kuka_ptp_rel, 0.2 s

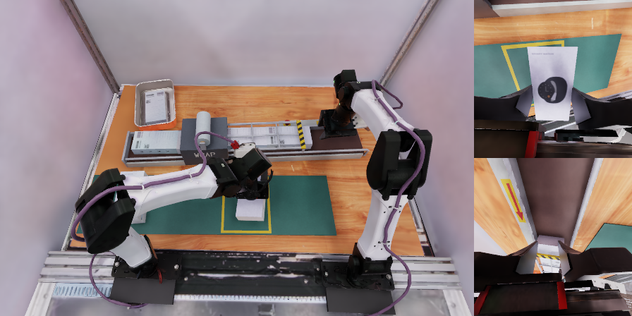R joints 5 121 103 -60 4 91, 458 -245 88, 21 -6 -98, -98 -7 -21, 46. L joints -57 92 62 -31 -14 -51, 217 3 88, 45 -26 -86, -8 -97 25, 79. Camera -111 20 855, 50 4 -86, 5 -100 -2

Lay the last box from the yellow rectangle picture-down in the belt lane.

R: PTP_REL {A1 -1.05, A2 -8.77, A3 -10.78, A4 8.84, A5 -2.48, A6 -4.57}
R: GRIP(85.5)
L: PTP_REL {A1 3.21, A2 -0.27, A3 -0.38, A4 5.55, A5 7.63, A6 -0.62}
L: GRIP(67.2)
